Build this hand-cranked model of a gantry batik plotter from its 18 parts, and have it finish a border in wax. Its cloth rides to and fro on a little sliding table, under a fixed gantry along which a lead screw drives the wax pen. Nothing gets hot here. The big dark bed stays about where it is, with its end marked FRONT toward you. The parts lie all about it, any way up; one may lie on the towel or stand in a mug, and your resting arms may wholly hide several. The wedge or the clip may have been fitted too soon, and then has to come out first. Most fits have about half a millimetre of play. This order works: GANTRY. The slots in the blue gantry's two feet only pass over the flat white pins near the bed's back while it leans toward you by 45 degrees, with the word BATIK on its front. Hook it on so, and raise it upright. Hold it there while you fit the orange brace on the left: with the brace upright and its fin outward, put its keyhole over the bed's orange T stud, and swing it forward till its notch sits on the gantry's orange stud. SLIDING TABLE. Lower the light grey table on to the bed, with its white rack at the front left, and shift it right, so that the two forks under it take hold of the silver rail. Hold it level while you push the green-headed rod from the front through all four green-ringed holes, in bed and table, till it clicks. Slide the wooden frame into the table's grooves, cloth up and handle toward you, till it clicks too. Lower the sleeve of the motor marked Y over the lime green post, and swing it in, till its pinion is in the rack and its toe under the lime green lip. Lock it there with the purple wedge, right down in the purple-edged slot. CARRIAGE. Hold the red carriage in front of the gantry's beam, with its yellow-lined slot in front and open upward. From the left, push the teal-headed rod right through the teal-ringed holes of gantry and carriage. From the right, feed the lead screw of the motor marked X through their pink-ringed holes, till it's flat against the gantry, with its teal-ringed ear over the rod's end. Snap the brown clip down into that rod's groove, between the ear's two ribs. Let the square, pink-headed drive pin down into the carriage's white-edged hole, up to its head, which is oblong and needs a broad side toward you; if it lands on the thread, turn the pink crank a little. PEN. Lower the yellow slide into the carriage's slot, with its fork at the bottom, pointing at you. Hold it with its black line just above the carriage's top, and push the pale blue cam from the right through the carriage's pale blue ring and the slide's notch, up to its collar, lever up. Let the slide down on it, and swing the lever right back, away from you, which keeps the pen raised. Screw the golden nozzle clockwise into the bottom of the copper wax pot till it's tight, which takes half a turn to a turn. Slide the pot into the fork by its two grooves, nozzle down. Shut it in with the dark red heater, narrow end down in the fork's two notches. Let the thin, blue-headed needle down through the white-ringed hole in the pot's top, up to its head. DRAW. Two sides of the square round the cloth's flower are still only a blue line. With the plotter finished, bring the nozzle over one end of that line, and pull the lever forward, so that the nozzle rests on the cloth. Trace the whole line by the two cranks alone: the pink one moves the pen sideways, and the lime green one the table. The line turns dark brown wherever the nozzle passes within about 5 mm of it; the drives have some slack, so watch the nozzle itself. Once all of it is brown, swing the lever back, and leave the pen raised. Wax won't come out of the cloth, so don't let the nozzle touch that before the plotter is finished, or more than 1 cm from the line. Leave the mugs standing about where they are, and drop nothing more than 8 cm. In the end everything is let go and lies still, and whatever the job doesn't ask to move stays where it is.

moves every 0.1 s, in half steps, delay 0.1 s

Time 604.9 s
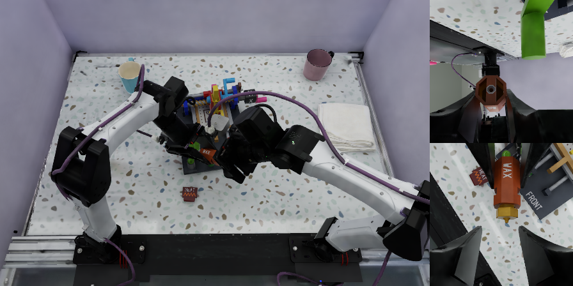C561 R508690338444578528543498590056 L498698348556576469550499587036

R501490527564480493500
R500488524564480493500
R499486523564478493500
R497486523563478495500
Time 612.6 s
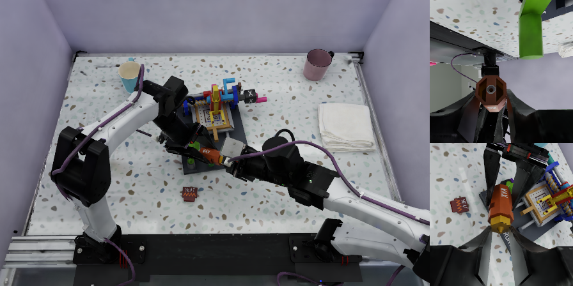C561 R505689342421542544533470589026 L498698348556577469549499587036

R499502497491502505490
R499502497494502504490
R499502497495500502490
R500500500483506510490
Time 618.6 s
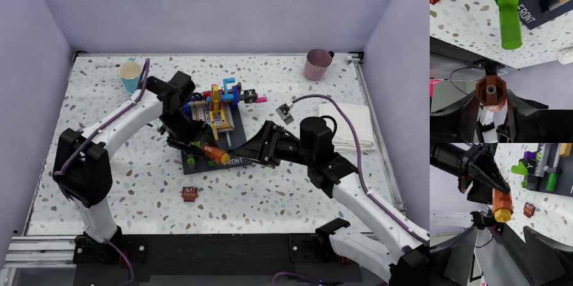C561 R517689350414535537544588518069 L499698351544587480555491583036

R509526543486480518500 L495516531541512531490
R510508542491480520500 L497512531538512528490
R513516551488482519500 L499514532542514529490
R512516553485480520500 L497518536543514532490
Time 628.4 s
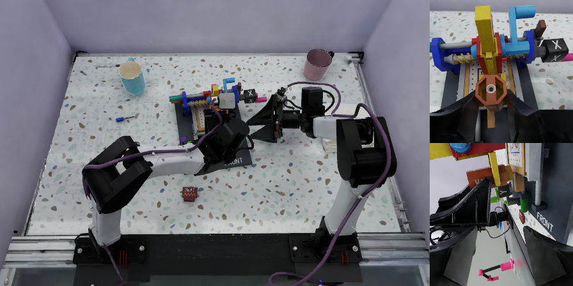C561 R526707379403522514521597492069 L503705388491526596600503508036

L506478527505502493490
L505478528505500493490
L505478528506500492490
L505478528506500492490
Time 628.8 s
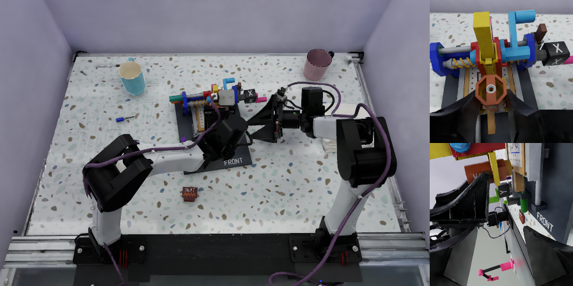C561 R526707379403522514521597492069 L503705391492527596600504508036

L502482520505500493490
L500488515504500495490
L499492508
L499494506
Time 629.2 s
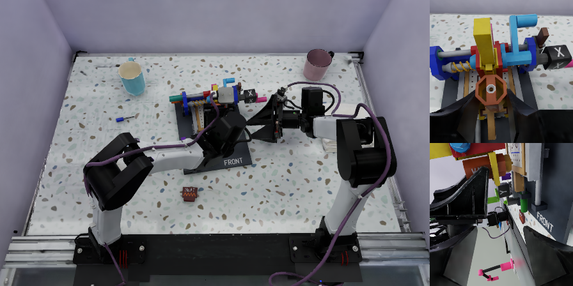C561 R526707379403522514521597492069 L503705392492527596600503507036

L499494506
L499494506
L499494506
L499494506
L500494504
L498494504
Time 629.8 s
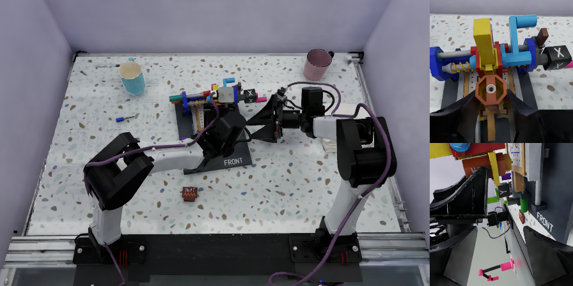C561 R526707379403522514521597492069 L503705393492526596600503508036

L499496502
L499496502
L499496502
L499496502
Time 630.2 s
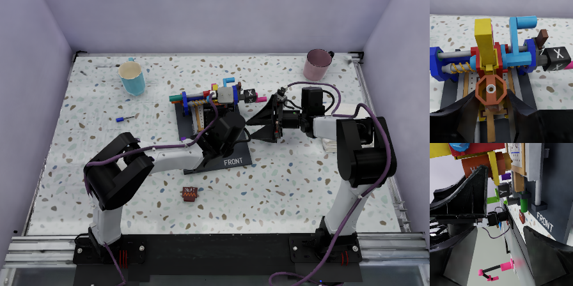C561 R526707379403522514521597492069 L503705393492525596600502508036

L499496502
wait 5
L500496500500500500516
L500498500500500500516
L500496500500500500516
L502502494
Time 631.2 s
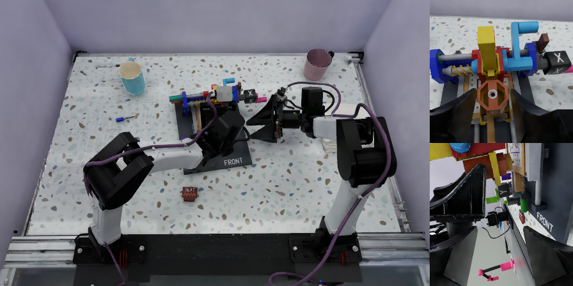C561 R526707379403522514521597492069 L502704394491524597600500509051

L507504490
L507504490
L503504493
L500508491496500505500
L495510491495498507500
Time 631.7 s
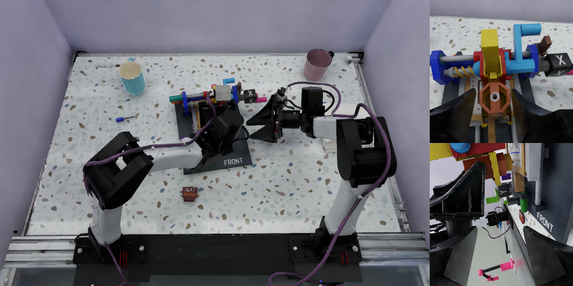C561 R526707379403522514521597492069 L501705394491525596600501509051

L493490466495498507500
L492470444495498507500
L493464447
L496444450502494496500
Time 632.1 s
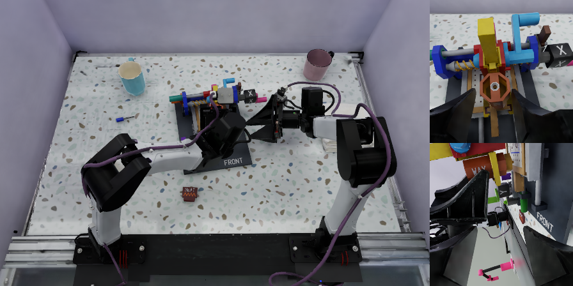C561 R526707379403522514521597492069 L503702388493527596600504506051

L493442460501492492500
L495450467499492493500
R503510503498504495500 L482456477495488482500
R503520508496508489500 L463464490489480476500
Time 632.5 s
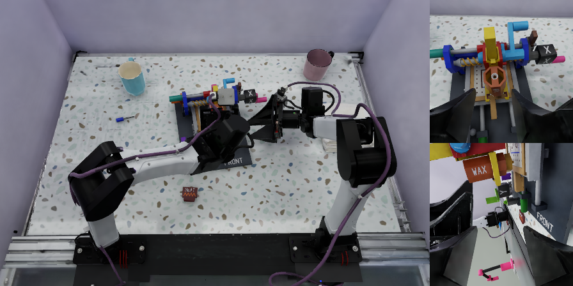C561 R526708379404522514521597492069 L503694383493528596600498507051

R485526485498510475500 L436490501482472470500
R467530460502510461500 L425508507477468468500
R470520459504508465500 L438518508481474474500
R459506454513506460500 L439524506479474473500
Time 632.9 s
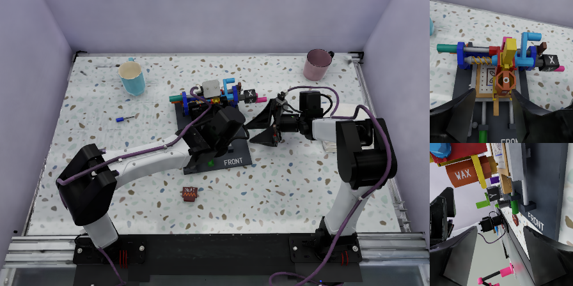C561 R523713375408535517533594487069 L494693384486536592597488520051

R461502464517508457500 L441524505479474469500
R458512456513512451500 L431522509477470464500
R454512450512512448500 L422518514476466461500
R455502463515516450500 L423518512474466460500
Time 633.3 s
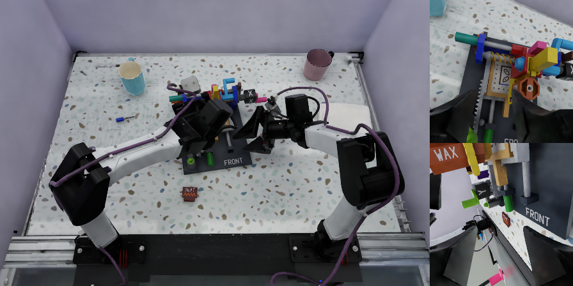C561 R515713366418553521553584495069 L483697386479550584590476537051

R458492475519518452500 L429522508474468460500
R462494477519520452500 L430526505474468460500
R465496476517522451500 L430526505472468459500
R464500478517522451500 L430526505471468461500
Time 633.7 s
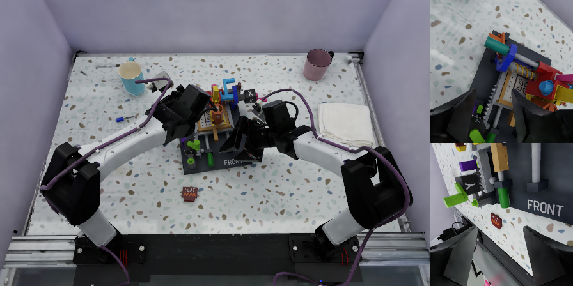C561 R507715358434570526572569499069 L471701389476564573577467554051

R466504479515522450500 L430526505471468461500
R468500477517524451500 L432532505471468461500
R469498476517524451500 L435540504468470462500
R468500473518524449500 L435538504468470462500
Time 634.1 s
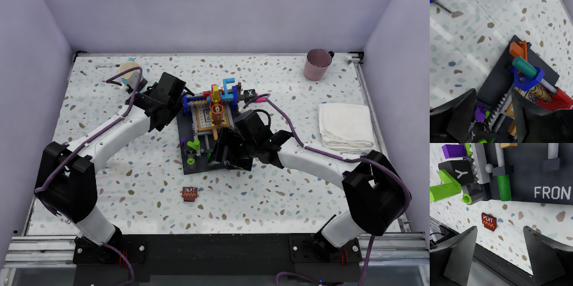C561 R500716352449580532585553501069 L460704390477575561562463569051

R470504469519522447500 L436538507468470462500
R471504468520522445500 L438540508468468462500
R474500465521522446500 L437544503466468463500
R474498465521522446500 L438544501465470461500
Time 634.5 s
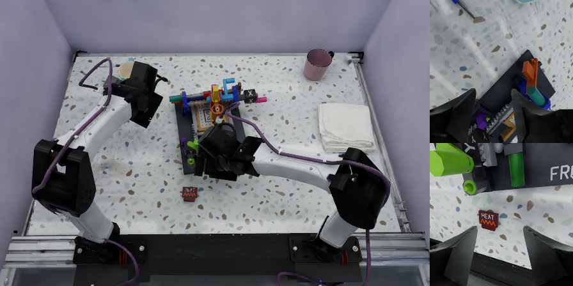C561 R491718344471588538595531502069 L447707393482586548543462582051

R476496465523520447500 L438542501465470461500
R465492470523518458500 L441540500467470461500
R457490475523514467500 L445538500468472464500
R469486486521512476500 L463532495473478471500
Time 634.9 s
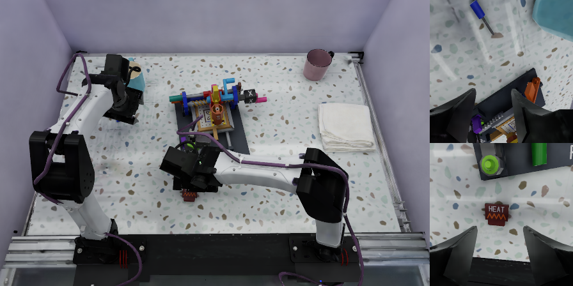C561 R482720337490589544599511501069 L436711395491593535522468592051

R492512499517512481500 L461532494472478468500
R517540507512510481500 L454532495471474468500
R522536510512510483500 L442536499467470461500
R518524510512508488500 L433538499465466461500
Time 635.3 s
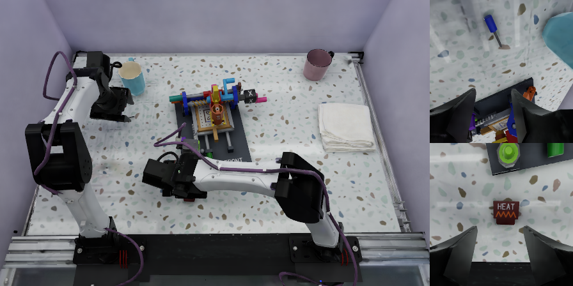C561 R479724336497588547600504499069 L427713397500597526507474596051

R514508508511506494500 L437540494463466460500
R509496508511504496500 L445536491462468457500
R510494507511504496500 L448534499468470462500
R506490507512504498500 L452530501473474466500
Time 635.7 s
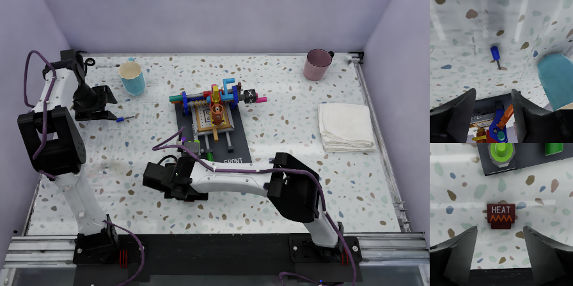C561 R480726336500588548600501498069 L414718400513598515487486598051

R504490506510504498500 L460528502480476472500
R504492502507502499500 L477522499482482477500
R504494500 L497530492484490482500
R503496499 L514536489485494485500
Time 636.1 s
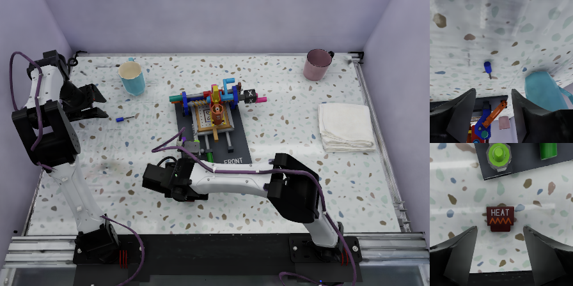C561 R480725337501586551600501497069 L407720403519597513478491597051

L519542486484496487500
L517544486486496487500
L515548485485496489500
L515548485485496489500
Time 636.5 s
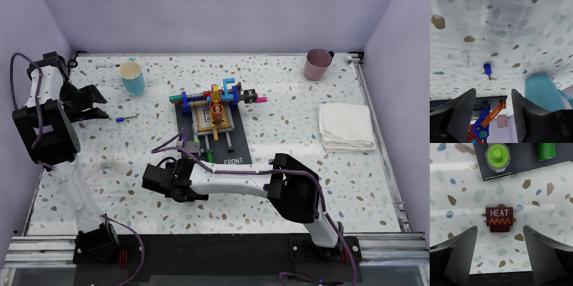C561 R481725337502586552600500497069 L408722403521597512477494597051

L515544487487496490500
R497492501 L515538487487498490500
R497486503496498500500 L513534486486498492500
R497486503 L513530486488498493500
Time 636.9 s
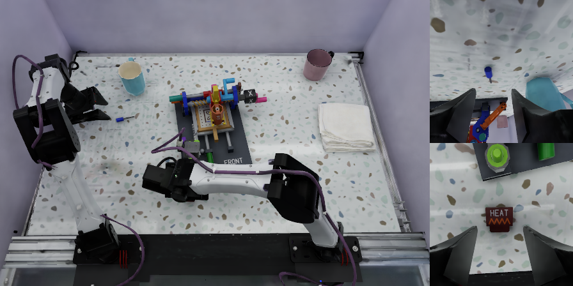C561 R481725337502586552600500497069 L408724403522597511476495597051

R494486504 L513528486488498493500
R489486504496498505500 L512526488488498493500
R487486505498498506500 L513526486488498493500
R487486505498498506500 L509518489492498494500
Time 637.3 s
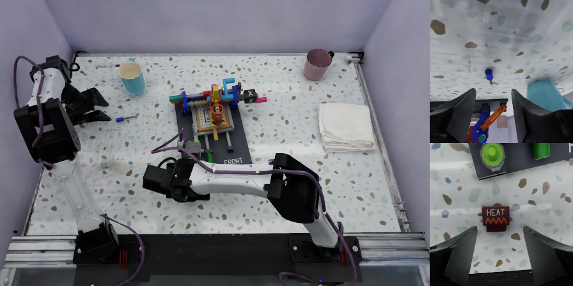C561 R482725336503586551600498497069 L409726403524597508476497597051

R487486505498498506500 L508506491495500496500
R487488505498500506500 L505498493
R490490502 L504496495
R496496500 L502496496
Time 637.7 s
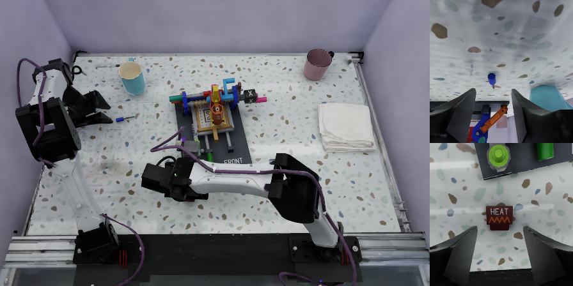C561 R480723337501586551600501498069 L410728402526596506475500597051

L501496498
hold
hold
hold
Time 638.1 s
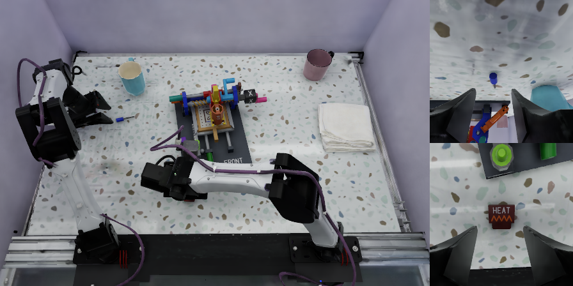C561 R480723337501586550600501497069 L410728401526596506475501597051

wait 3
R500520509502500501500 L506512507503498503488
R502536516506500502500 L512522512505498504488
R503546519506502502500 L515528515505498504490
R507552514 L514524519507498505500
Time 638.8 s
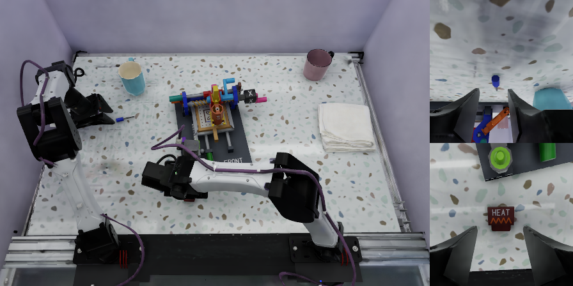C561 R481726338501586550600501497069 L413731401526596505476502597040

R503546512 L509520519507498505500
R505544509503500499500 L505522513505496504500
R506542507 L504520511503498503500
R508540508 L502520510
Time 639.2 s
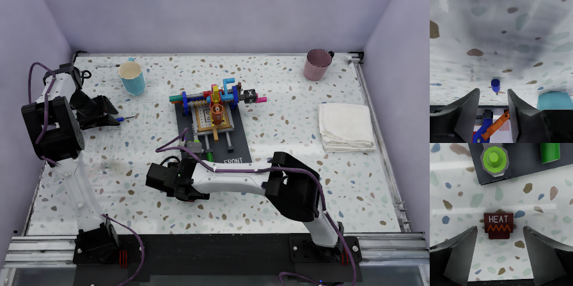C561 R481729339500586551600502496070 L415733401526596505476501597040

R509542504501500494500 L502516512
R506534501501500494500 L500514509
R503526499 L499510508
R501526498 L496508509
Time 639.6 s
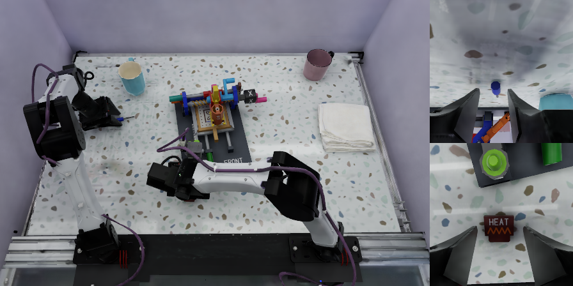C561 R481730339500586551600503496070 L416734402526596506477501597040

R501526498 L494508508
R500524500 L494508508
R498524499 L495508507
R498522499 L496508505
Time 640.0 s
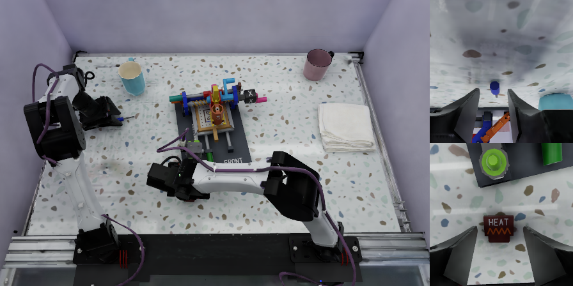C561 R481730339500586551600502496070 L416734402526596506476500597040

R498520499 L495506502
R499512502 L497504501
R498502504 L497504501
R497498503
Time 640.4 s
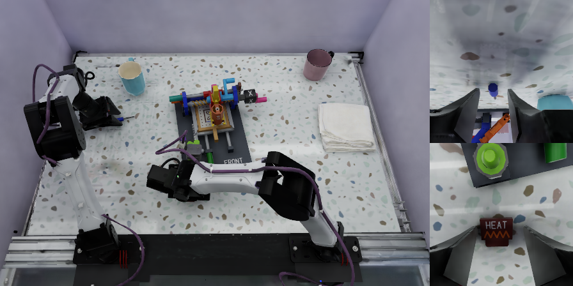C561 R482733339502586550600499496070 L416735403525597507475500597040

R498498504
R498498504
hold
hold
